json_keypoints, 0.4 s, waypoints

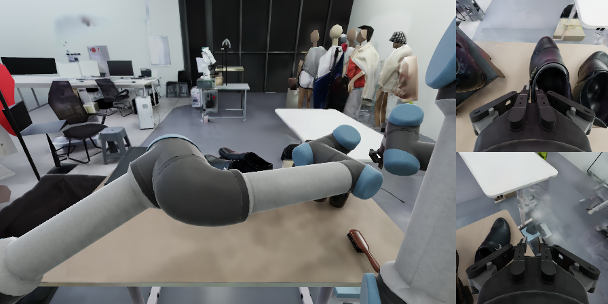R 592 -600 171, 44 -37 -82, -55 -83 8, 25. L 612 -308 104, 53 12 -84, 12 -99 -7, 9. Camera -120 2 583, 90 0 -45, 0 -100 0
{"right": {"points": [539.6, -555.9, 269.2, 604.5, -581.2, 168.9, 580.0, -618.5, 172.5]}, "left": {"points": [548.5, -322.3, 205.2, 613.7, -322.5, 103.4, 610.3, -293.8, 105.3]}}

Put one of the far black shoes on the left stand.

{"right": {"points": [539.6, -556.0, 269.2, 604.4, -581.2, 168.9, 580.0, -618.5, 172.4]}, "left": {"points": [583.1, -248.5, 288.9, 649.5, -245.7, 188.4, 647.5, -225.5, 189.7]}}
